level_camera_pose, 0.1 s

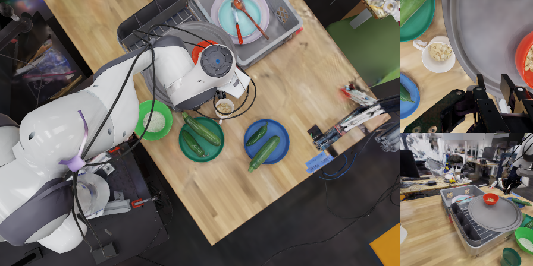R 56 912 236, 7 99 13, -22 -11 97, 27. Camera 1140, 0 100 7, 100 0 0
R514728309507599513478489597027

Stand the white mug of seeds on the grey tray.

R522735296500600508452493588026
